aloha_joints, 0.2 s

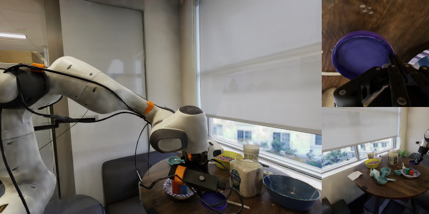R joints -9 -6 -8 -131 20 135 -63, 535 -115 70, 25 20 -95, -56 83 2, 4. Camera 166 -554 439, 44 89 -7, 89 -45 -3
[-0.160, -0.106, -0.134, -2.292, 0.345, 2.362, -1.095, 0.04]

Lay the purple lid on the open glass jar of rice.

[-0.158, -0.107, -0.103, -2.083, 0.249, 2.196, -0.895, 0.00]
